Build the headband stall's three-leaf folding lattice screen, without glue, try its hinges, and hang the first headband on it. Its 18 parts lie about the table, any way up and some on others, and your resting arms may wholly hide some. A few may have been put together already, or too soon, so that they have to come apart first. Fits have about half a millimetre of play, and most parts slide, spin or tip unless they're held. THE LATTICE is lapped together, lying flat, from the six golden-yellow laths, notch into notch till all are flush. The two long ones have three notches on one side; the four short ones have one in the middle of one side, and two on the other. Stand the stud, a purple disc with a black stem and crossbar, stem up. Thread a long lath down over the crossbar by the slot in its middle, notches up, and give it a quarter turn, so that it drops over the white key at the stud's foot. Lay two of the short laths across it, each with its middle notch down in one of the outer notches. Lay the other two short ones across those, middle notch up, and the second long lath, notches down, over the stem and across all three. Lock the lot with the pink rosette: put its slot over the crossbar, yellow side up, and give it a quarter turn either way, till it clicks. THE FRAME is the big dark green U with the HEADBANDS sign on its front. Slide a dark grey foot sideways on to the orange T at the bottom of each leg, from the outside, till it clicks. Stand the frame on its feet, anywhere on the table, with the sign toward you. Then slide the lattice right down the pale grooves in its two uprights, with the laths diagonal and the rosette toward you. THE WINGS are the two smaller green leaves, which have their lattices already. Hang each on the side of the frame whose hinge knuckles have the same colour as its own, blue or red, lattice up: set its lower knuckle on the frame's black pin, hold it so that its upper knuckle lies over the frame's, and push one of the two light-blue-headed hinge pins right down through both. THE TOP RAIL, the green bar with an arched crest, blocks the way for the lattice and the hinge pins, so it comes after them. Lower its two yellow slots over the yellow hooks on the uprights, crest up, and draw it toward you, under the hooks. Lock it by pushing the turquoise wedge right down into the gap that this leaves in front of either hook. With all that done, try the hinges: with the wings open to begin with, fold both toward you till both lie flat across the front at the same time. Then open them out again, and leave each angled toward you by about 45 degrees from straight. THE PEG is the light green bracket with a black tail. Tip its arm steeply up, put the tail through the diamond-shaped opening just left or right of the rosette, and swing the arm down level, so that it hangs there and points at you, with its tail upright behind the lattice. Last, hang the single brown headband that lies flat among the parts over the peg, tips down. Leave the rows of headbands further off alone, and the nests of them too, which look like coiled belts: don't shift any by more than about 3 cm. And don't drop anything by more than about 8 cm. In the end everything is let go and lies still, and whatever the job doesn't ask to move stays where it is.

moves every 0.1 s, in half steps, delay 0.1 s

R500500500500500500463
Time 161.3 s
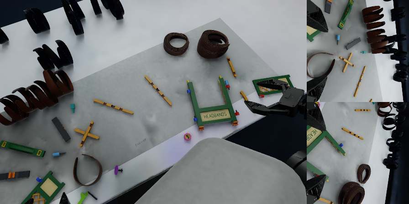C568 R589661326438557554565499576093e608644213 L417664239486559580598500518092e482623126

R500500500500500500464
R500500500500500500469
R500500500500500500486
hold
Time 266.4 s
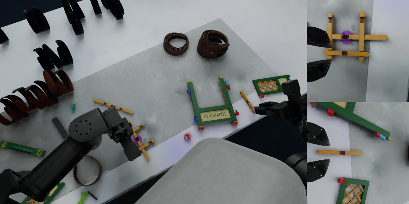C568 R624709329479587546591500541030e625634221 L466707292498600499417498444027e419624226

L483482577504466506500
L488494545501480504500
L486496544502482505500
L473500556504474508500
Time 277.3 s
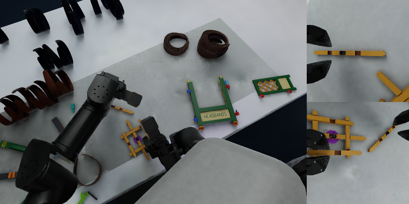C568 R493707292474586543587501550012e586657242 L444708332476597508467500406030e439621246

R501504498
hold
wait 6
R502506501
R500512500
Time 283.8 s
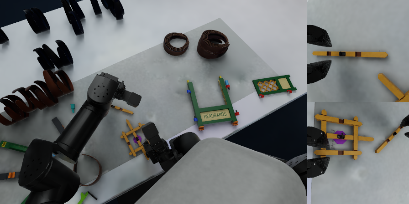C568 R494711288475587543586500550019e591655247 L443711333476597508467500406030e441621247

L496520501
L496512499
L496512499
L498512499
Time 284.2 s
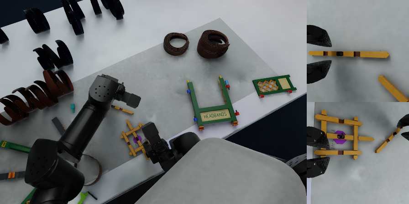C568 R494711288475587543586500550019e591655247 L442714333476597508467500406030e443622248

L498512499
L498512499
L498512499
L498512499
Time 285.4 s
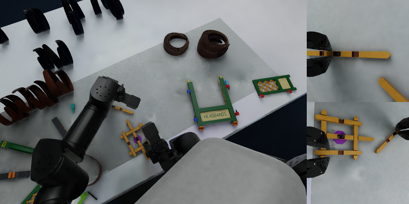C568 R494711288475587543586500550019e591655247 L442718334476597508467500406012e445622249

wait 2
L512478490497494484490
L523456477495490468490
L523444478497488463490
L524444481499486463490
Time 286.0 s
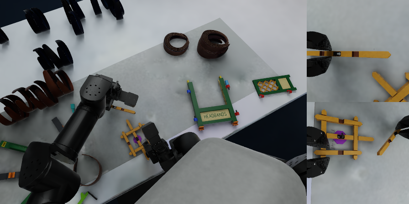C568 R494711288475587543586500550019e591655247 L445712330489599504471501404012e439622246

L529452479497486463490
L527456478497488463490
L525462477496488464490
L523466477494486464490
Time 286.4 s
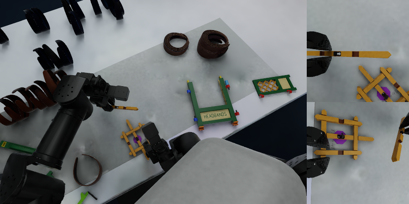C568 R494711288475587543586500550019e591655247 L452703325516599501481504402012e431622240

L525472477495486462490
L523474477497486463490
L524476475496486464490
L526476475494488464490
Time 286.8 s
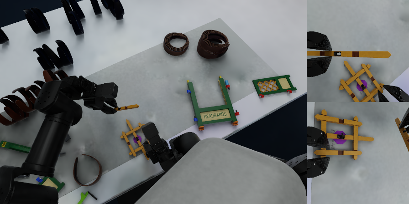C568 R494711288475587543586500550019e591655247 L457698320542591500492503400012e427624235

L525476477494488464490
L522476476496486464490
L522478474494486464490
L524478475494486464490
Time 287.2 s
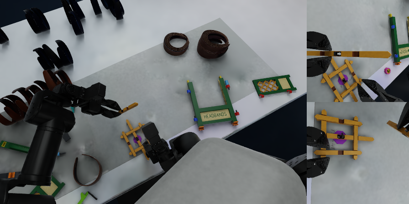C568 R494711288475587543586500550019e591655247 L463692315564577501501500400012e425628229

L523478477494486464490
L522478474494486464490
L524478475494486464490
L522480474494486464490
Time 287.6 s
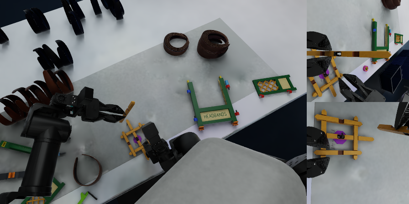C568 R494711288475587543586500550019e591655247 L469688309582557505510494401012e425633222

L524480475494486464490e499520461
L522482474496486464490e501520462
L511492483497494480490
L512496485496494482490
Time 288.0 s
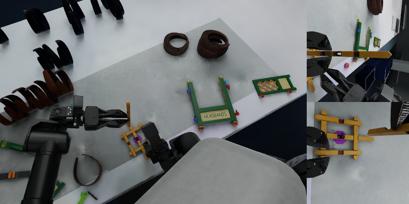C568 R494711288475587543586500550019e591655247 L474684304593535511516487402012e425637215

L515486488497490478490
L517492483497492478490
L508496490498496487490
L504496495499496491490
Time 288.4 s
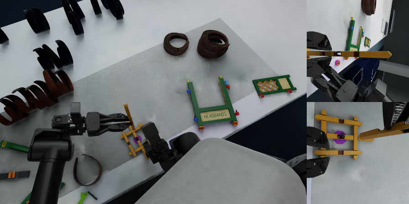C568 R494711288475587543586500550019e591655247 L477682302596523514518483403012e427640211

L506492494500494489490
L509494493498496489490
L505496493498496489490
L504494495500496489490
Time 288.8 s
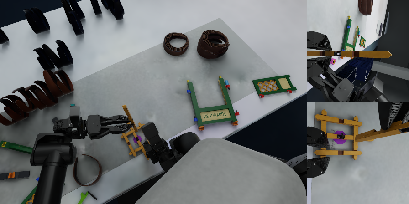C568 R494711288475587543586500550019e591655247 L479681300597516517520480404012e428642209

L506496494500496489490
L506496494499496491490
L503498497
hold
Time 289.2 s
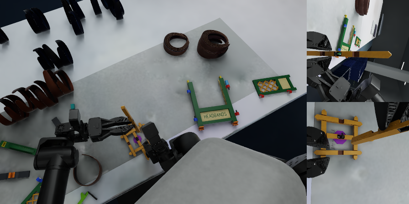C568 R494711288475587543586500550019e591655247 L480681299598509519520478405012e429643207

L497496503
L497498501
L499498502
hold
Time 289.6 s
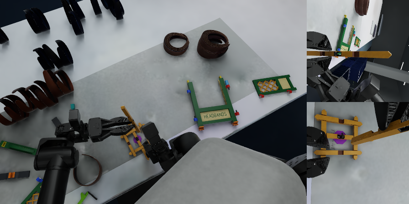C568 R494711288475587543586500550019e592655247 L480680299598509519521478405012e430644207

R499488502502492507507
R499476504502486511507
R501472509502486511506
R497472508502486511500
R498470510503484514500
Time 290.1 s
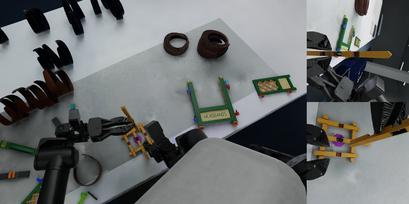C568 R494706289465584541581505558025e598653250 L480680299598509519521478405012e430644207

R498468512505484517500
R499470515505484517500
R502480507503488510500
R502480511504486512500
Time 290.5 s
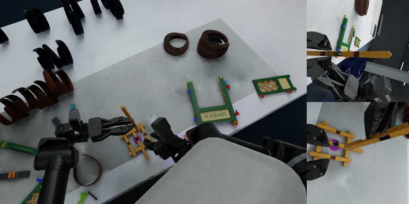C568 R493701290452579538573513567026e607648255 L480680299598509519521478405012e430644207

R494474511503478520500
R503482514506484513500
R503484514505482515500
R495480509503474522500
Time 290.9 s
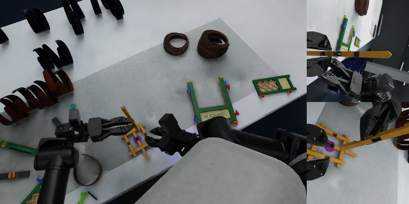C568 R493696292438572532561519577026e615642260 L480680299598509519521478405012e430644207

R504482518507474522500
R505484517506474524500
R505488515504472523500
R506490517505472521500
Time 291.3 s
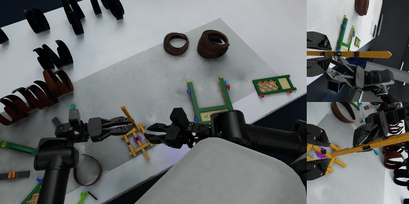C568 R491691293420557519540526588026e624633264 L480680299598509519521478405012e430644207

R504488518507474522500
R502488518507474522500
R502492518504474523500
R501496520504474523500
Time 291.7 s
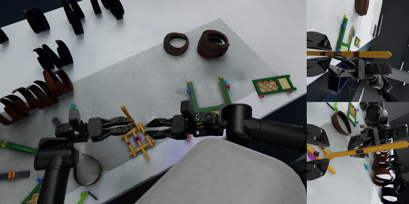C568 R491687296409541503515528595026e626629267 L480680299598509519521478405012e430644207

R500504517504478518500
R497506514503484514500
R498506510503486514500
R497506508502488511500
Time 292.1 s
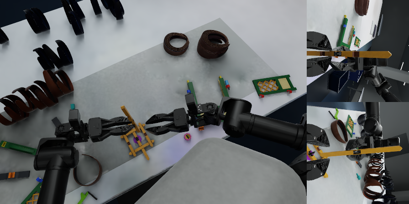C568 R491687298405529489497526596026e623632268 L480680299598509519521478405012e430644207

R497510508501490509500
R495506507503490510500
R497508508503490510500
R498508506503490510500
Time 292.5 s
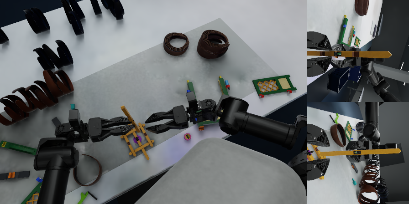C568 R491688299404522481487524596026e618636268 L480680299598509519521478405012e430644207

R498510506501490509500
R497508503501492504500
R497504503
hold
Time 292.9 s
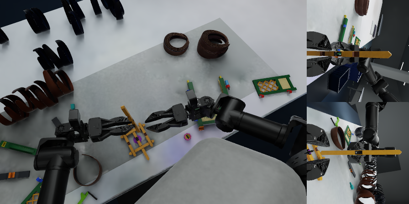C568 R491689300405517476480523595026e614639269 L480680299598509519521478405012e430644207

hold
hold
R491502497
R484502496
R482502496
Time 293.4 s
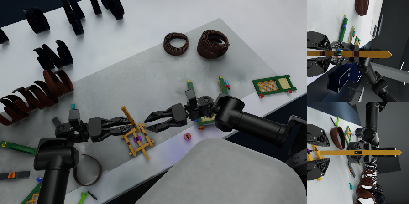C568 R490689300405517475479522595026e613639269 L480680299598509519521478405012e430644207

R484504496
R486504497
R488502498499500502500
R490502498
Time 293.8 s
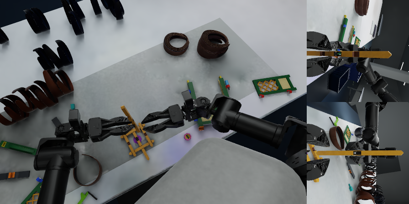C568 R487689299405517475479522595026e612640269 L480680299598509519521478405012e430644207

R491502497
R491502497
R490502498
R492502499
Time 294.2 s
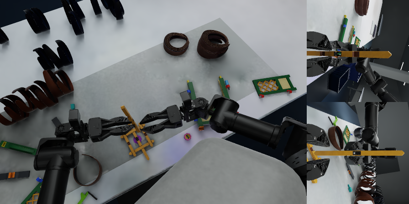C568 R485689298405516475479522595026e610641269 L480680299598509519521478405012e430644207

R492502499
R492502499
R490502498
R492504499
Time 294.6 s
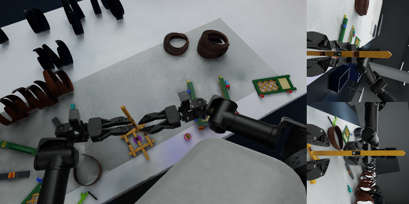C568 R484689298405516475479522595026e609642269 L480680299598509519521478405012e430644207

R492504499
R492504499
R490502498
R492502497
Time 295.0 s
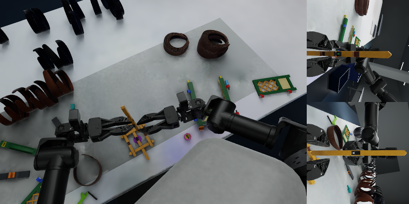C568 R482690297405516475479522595026e608643269 L480680299598509519521478405012e430644207

R496502499500500500474
R498502499500500500474
R497500501500500500483
R498500499500500500489
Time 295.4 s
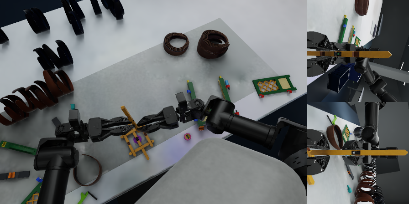C568 R482690297404516475479522595012e608643269 L480680299598509519521478405012e430644207

R498500499500500500489
R498500499500500500489
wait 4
L500500500500500500514
L500500500500500500512
L500500500500500500510
hold
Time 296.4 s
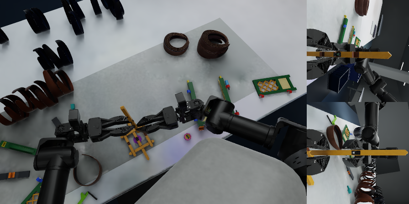C568 R481690297405516475479522595012e608643269 L480680299598509519521478405021e429644207

hold
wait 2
L481498495
L460496492
L446498491
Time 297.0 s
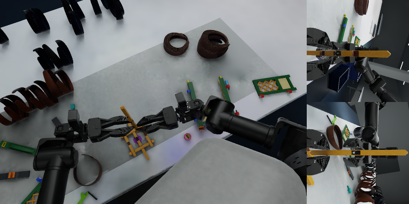C568 R481690297405516475479522595012e608643269 L478680298598509519520478405022e429643207

L445496493
L444498478499496504512
L438500465497494508512
L438504454494492511509
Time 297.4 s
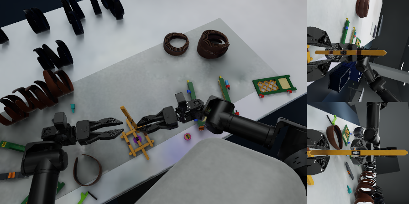C568 R481690297404516475479522595012e608643269 L467679295597510520522478405028e425641204

L441504453494492511500
L441502451496492511500
L441502453497492509500
L441502451495494509500
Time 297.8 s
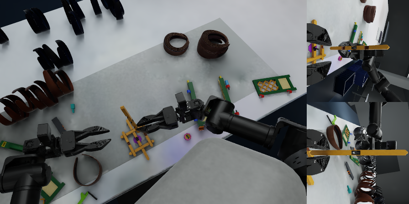C568 R481690297404516475479522595012e608643269 L456679286595518525529477407034e418637193

L441504451494494511500
L441502453496492511500
L441502453496492511500
L439502450497492509500
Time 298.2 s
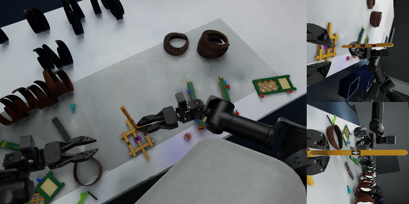C568 R481690297404516475479522595012e608643269 L444680277592525529535476410034e413631183

L439502452497492509500
L441504453494492511500
L441502453494494511500
L446502455497494509500
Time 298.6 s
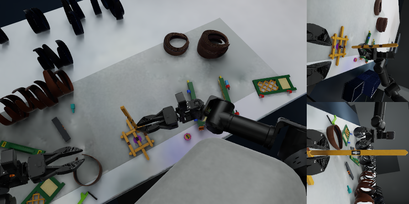C568 R481690297404516475479522595012e608643269 L432680267589532533542476412034e410625175

L464502470498496506500
L469504474496496505500
L470502476496496505500
L468502478498496506500
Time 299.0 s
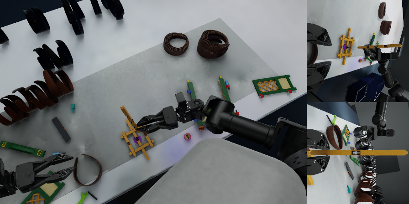C568 R481690297404516475479522595012e608643269 L425680261586536535545476414034e408620171

L475502482499496504500
L480502484
L484502486499498504500
L485500488
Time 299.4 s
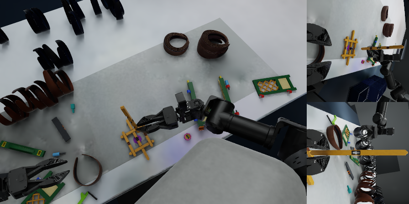C568 R481690297404516475479522595012e608643269 L421680258585538537547477415034e407618169

L488500491
L490500492497498501500
L488502491
L488500491
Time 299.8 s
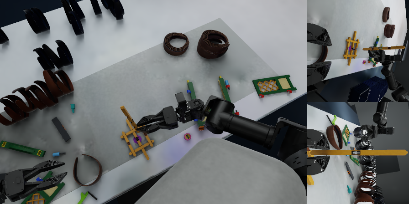C568 R481690297404516475479522595012e608643269 L419680256584540537548477416034e407617168

L492500493499500502500
L495500496
hold
hold
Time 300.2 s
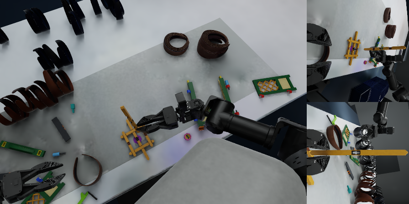C568 R481690297404516475479522595012e607643269 L418680256584540537549476416034e406616168

hold
R494498498e497500501
R477494494496498499490e488502510
R450488484494494498490e474502525
R427480473493490495490e458502538
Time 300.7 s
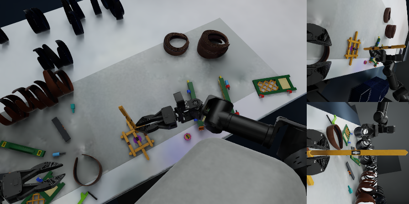C568 R479690297405517474479524595012e606643271 L417680255584540537549477416034e406616168

R411476459495484492490e448498549
R403474445496480488490e438492558
R404476431498476482490e429482566
R417484419503472475490e425472573
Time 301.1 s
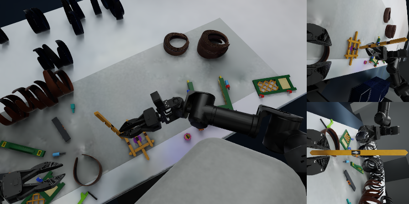C568 R462687289410525464472531591012e595641281 L417680255584540537549477416034e406616168

R438496413511470470490e421460576
R462512416519468464490e419448575
R494528428526468458490e418434572
R527542450534468455490e421424569
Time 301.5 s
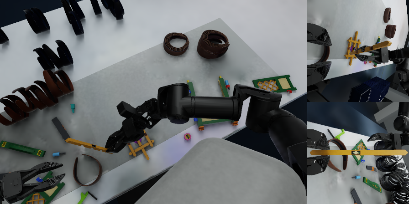C568 R452690272428549451463532587012e580633295 L417680255584541537549477416034e406616168

R559552483541470451490e426414562
R582556519548472449490e431408554
R600548553552476451490e439406544
R609534580551480455490e449408535
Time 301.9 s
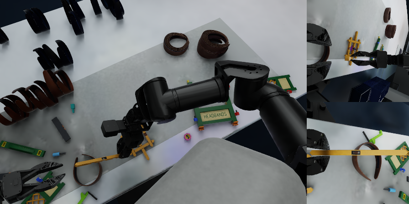C568 R466701272462583460456521587012e566617307 L417680255584541537549477416034e406616168

R611520598549484458490e459412525
R600506605547488464490e465422519
R585492595539490469490e472436511
R564486575530492477490e480452508
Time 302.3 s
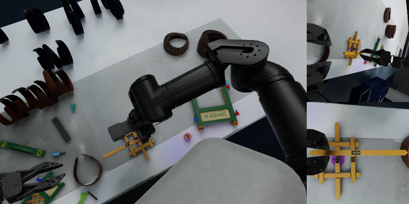C568 R488705291491599489451505587012e558601312 L417680255584541537549477416034e406616168

R537490543517496487490e488470504
R514496514506498496490e496486501
R504500501
hold
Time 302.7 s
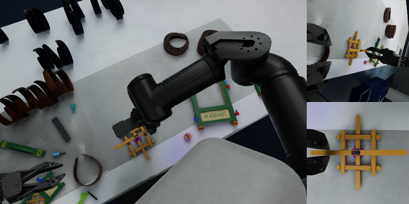C568 R495703299499600500450500586012e556595313 L417680255584541537549477416034e406616168

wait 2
R501510498
R501518498
R502520501
R502520501
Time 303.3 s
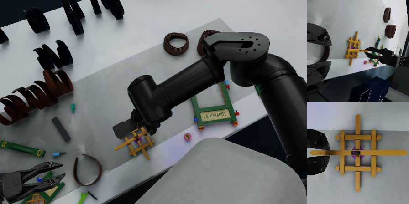C568 R495705299499600500449500586012e556596313 L417680255584541537549477416034e406616168

R500518500501502498490
R500516500
R501514498
R502512501
